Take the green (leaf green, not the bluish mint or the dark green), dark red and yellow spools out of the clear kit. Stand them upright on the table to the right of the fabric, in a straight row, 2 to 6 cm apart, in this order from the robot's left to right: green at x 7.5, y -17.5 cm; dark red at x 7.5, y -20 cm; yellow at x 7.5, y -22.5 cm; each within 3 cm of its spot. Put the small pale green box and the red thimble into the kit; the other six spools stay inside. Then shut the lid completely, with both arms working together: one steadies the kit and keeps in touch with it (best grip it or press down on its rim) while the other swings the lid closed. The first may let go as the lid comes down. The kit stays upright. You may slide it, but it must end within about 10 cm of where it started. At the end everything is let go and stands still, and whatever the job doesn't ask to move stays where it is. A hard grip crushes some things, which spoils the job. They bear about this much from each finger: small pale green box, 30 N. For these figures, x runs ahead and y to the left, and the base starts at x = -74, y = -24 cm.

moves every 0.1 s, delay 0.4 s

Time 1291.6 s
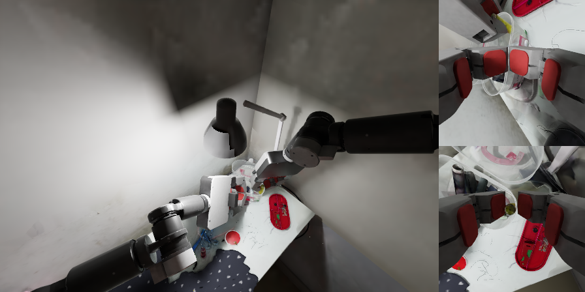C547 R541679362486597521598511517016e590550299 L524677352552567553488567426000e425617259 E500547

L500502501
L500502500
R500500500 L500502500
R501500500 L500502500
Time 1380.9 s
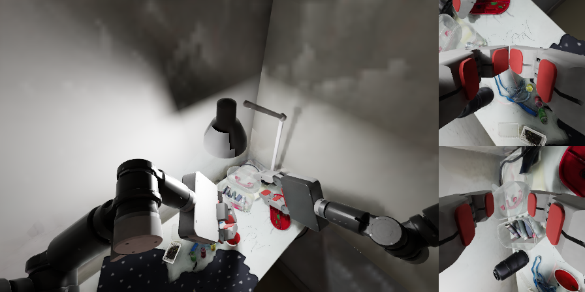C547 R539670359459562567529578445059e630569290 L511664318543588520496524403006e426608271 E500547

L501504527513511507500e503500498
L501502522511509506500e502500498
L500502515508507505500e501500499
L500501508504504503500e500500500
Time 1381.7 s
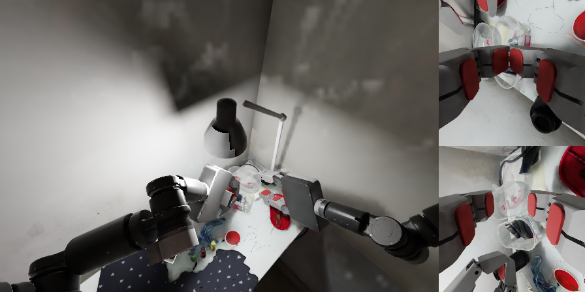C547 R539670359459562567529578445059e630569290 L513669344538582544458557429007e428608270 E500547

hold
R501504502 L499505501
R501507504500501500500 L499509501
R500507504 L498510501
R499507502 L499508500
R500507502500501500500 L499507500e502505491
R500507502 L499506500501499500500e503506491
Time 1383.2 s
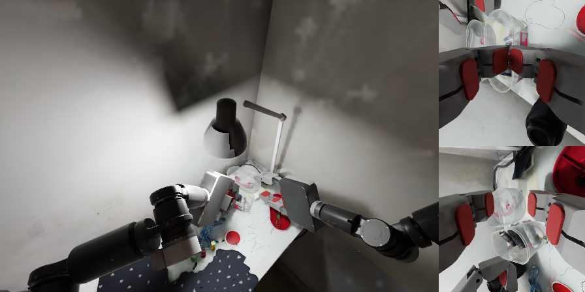C547 R541676361461562568528578444059e628574290 L512675345537581545458558430007e428611267 E500547

R500502500 Le504502494
L500502499
L499503500
L500503500
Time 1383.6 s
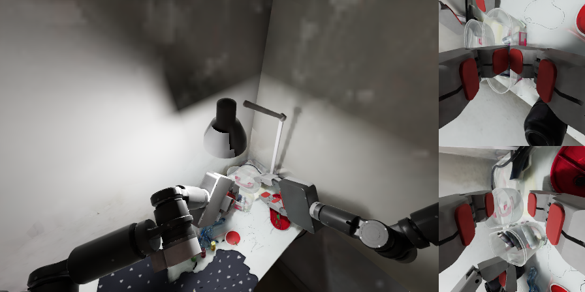C547 R541678361461562568528578444059e628575290 L512676345537581545458558430007e428611266 E500547

L500502500
L500502500
L500502500
L499502500
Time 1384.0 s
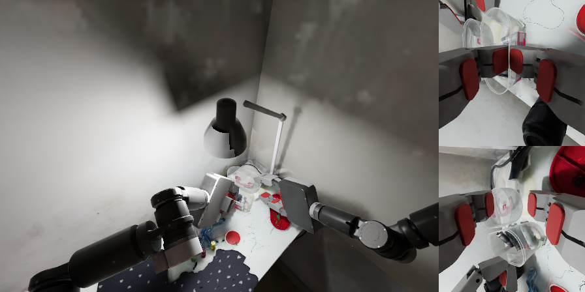C547 R541678361461562568528578444059e627575290 L512677345537581545458558430007e429612265 E500547

L500503500
L500503500
L499503500
L500502500
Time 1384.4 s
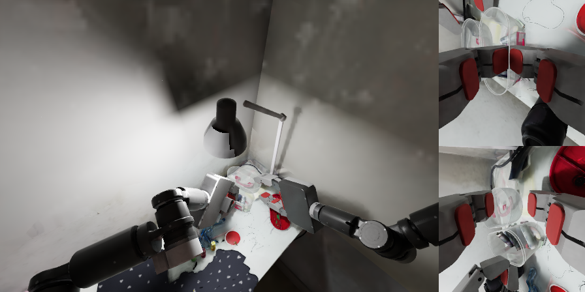C547 R541678361461562568528578444059e627575290 L513677345537581545458558430007e428612265 E500547

hold
hold
hold
hold
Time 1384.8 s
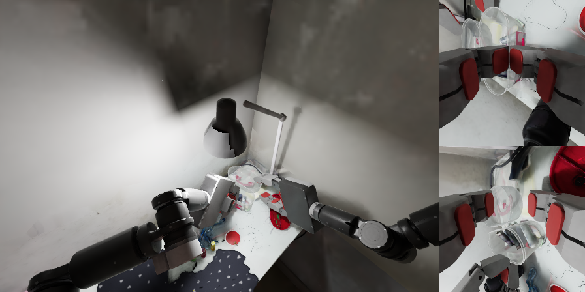C547 R541678361461562568528578444059e627575290 L513678346538581545458559431006e428612265 E500547

R498505501 L499502499
R496509503 L499503499
R497506502
R497505503 L500502500
R496506504 L499503500
R497504503 L499502500
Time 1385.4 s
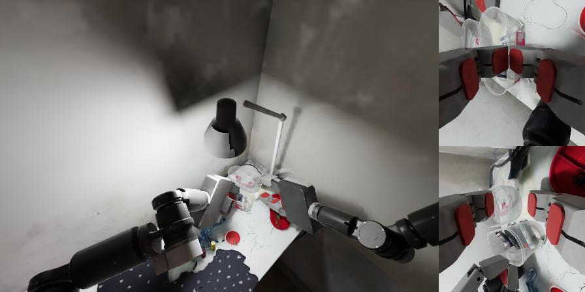C547 R540679362461562568528578444059e627576290 L513678346538580546458559431006e428612265 E500547

R497502504
R496501505
R496500505
R496500504
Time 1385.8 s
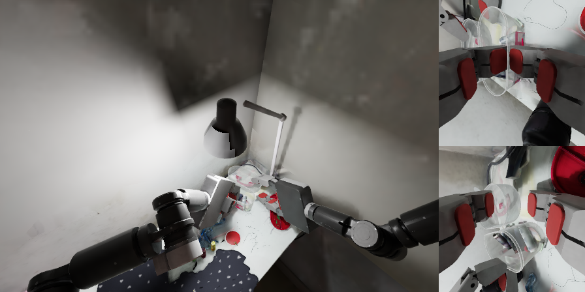C547 R539682363461562568528578444059e625578291 L513678346538580546458559431006e428612265 E500547

R497500503
R497500503
R497500503
R497500503
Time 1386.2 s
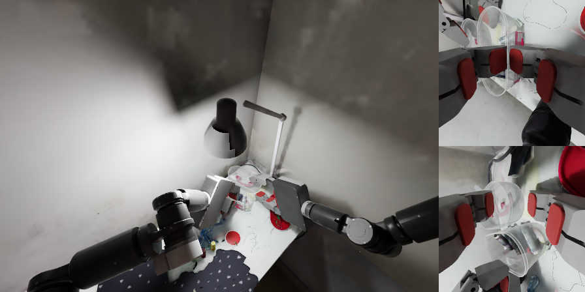C547 R537682365461562568528578444059e623578291 L513678346538580546458559431006e428612265 E500547

R498500502
R498500502
R498500502 Le503501496
R498500502 Le503501496
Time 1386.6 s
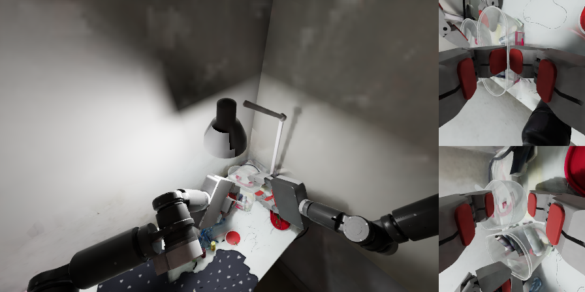C547 R536682366461562568528578444059e622579292 L513678346538580546458559431006e428612265 E500547

R498500502 L500501499
hold
R499500501
R499500502
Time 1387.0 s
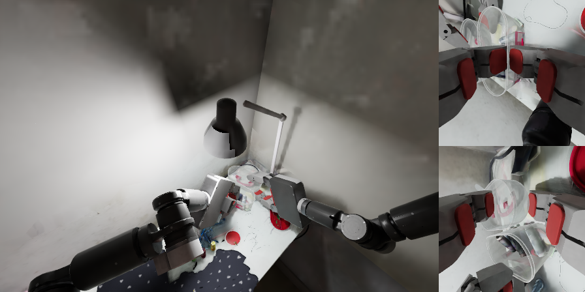C547 R535682367461562568528578444059e621579292 L513678346538580546458559431006e429612264 E500547

R498500502
R498500502
R498500502
R498500502
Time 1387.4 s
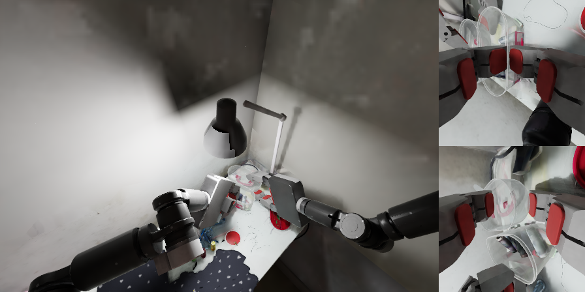C547 R534682368461562568528578444059e621579292 L513678346538580546458559431006e429612264 E500547

R498499501
R499499501
R499500501
hold
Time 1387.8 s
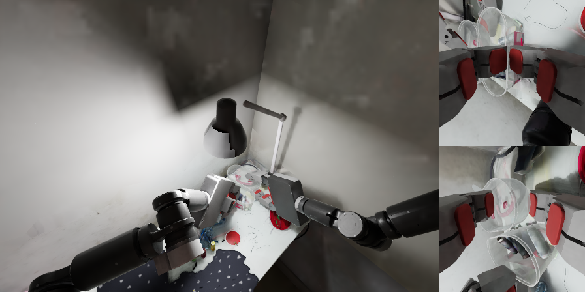C547 R533683368461562568527578444059e620579292 L513678346538580546458559431006e429612264 E500547

hold
hold
hold
hold
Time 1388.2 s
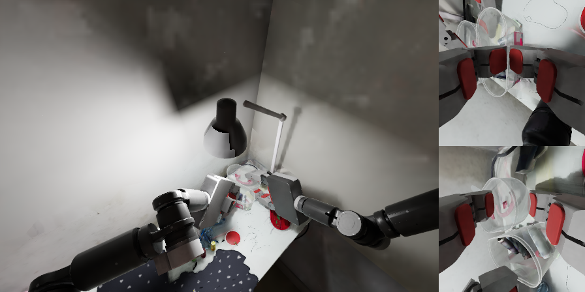C547 R533682369461562568528578444059e620579293 L513678346538580546458559431006e429612264 E500547

hold
R501499501501500498500
R501497502502498497500
R500496503503497495500
R502495504504496493500
R500494504503496494500
R501495504503496494500
R500495503503496494500
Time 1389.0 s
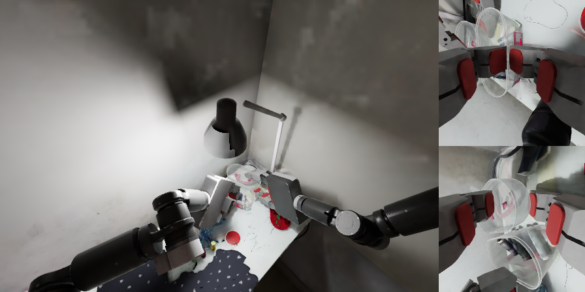C547 R533682370462562568532578447059e619578293 L513678346538580546458559431006e429612264 E500547

R500495503503496493500
R499495502503496494500
R498495502503496495500
R499497501503495494500
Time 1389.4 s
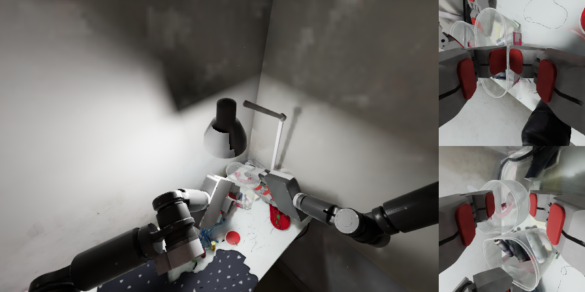C547 R534680371463563569543577453059e617575294 L513678346538580546458559431006e429612264 E500547

R498497501503495493500
R498497501503496494500
R497497500503495494500
R498497499502495493500
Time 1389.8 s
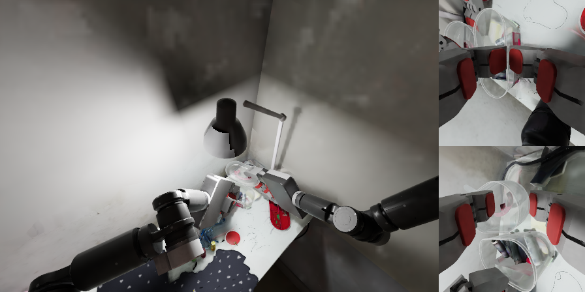C547 R534678372465563570553575460059e614572296 L513679346538580546458559431006e429612264 E500547

R498497499502495494500
R498498500502495494500
R499498500502495493500
R498497499503495493500
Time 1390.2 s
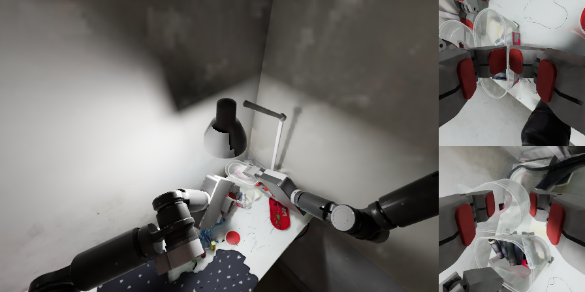C547 R533677373466563570563570467059e611570297 L513679346538580546459559431006e429612264 E500547

R497497499503495494500
R498498499502495494500
R499498500502495494500
R498498500502494494500
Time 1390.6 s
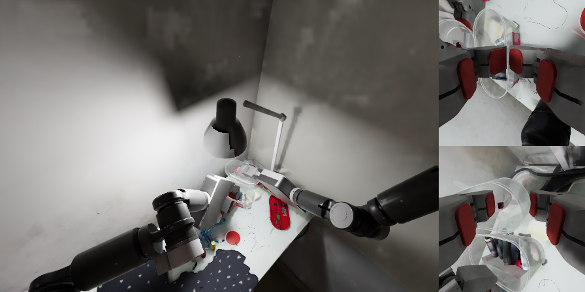C547 R533676372467564570572565475059e609567297 L513679346538581546459559431006e429612264 E500547

R499498499502494494500
R499498499502495494500
R499498500502495493500
R499498499502495493500
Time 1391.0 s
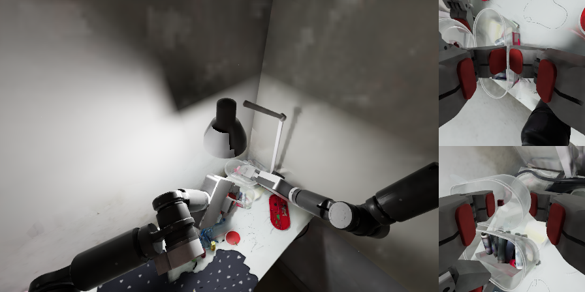C547 R532675372468564570580558483059e606564298 L513679346538581546459559431006e429612264 E500547

R499498499501495494500
R499498499501494494500
R499498499502495493500
R499498499502495493500
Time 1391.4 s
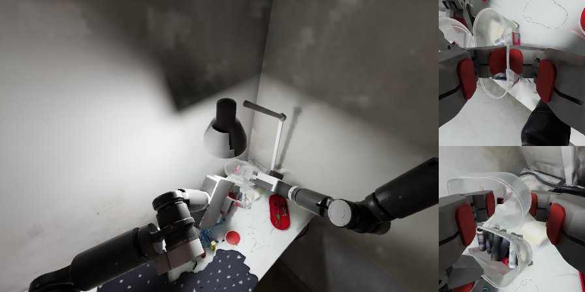C547 R532675372469565569586550492059e604561298 L513679346538581546459559431006e429612264 E500547

R498498498502494494500
R499499499501496495500
R499499500501498497500
hold
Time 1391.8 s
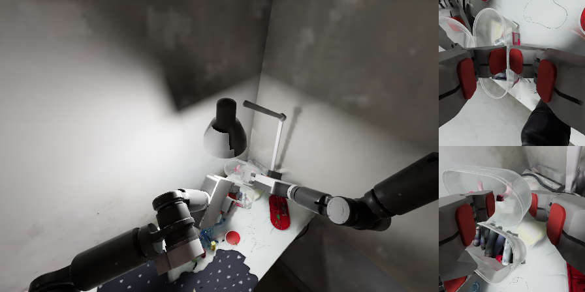C547 R532674371470567568591541500059e601557298 L513679346538581546459559431006e429612264 E500547

hold
hold
hold
R500500499500498498500
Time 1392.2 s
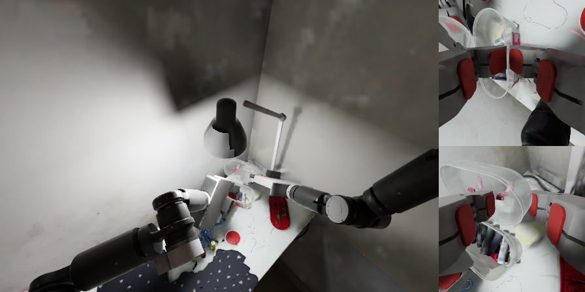C547 R532674371471568568593535505059e599555298 L513679346538581546459559431006e429612264 E500547

R500500499500496496500 L500501501
R500498500501495495500
R500498500502494494500 L500500501
R499499500502494494500 L501500501
R499499499501493494500 L501500501
R499498498501493494500 L500500502
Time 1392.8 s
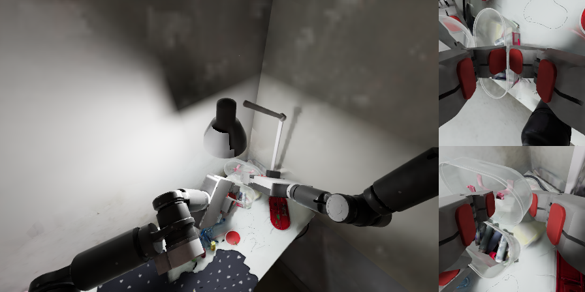C547 R532674371471568567594532509059e598554298 L513679346538580546459559431006e429612264 E500547

R500498499502494493500
R500498499502493493500
R500498498501493494500
R501499498501494494500
